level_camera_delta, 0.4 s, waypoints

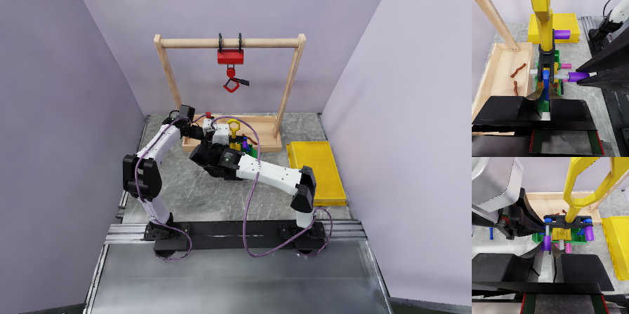R -59 687 465, 3 39 92, 100 0 -4, 16. L -71 732 527, 94 34 -4, -4 1 -100, 9. Camera 968, 0 85 53, 100 0 0

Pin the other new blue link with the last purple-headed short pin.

R499499505501500500484 L500500500500500500491
